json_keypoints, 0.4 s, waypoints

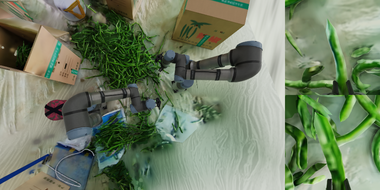R 206 -295 99, 0 0 -100, 60 -80 0, 18. L -116 -71 96, 0 0 -100, -100 7 0, 13. Camera -101 -13 1154, 8 -2 -100, -23 -97 0
{"right": {"points": [205.8, -294.8, 219.3, 194.2, -279.7, 99.3, 216.8, -309.7, 99.3]}, "left": {"points": [-116.8, -71.4, 215.5, -132.8, -70.1, 95.4, -99.7, -72.5, 95.6]}}

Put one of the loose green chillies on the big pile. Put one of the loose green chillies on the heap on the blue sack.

{"right": {"points": [292.0, -157.8, 229.9, 283.1, -141.4, 109.9, 300.3, -173.8, 109.9]}, "left": {"points": [-180.3, 72.1, 228.9, -194.8, 79.2, 108.8, -165.0, 64.6, 108.9]}}
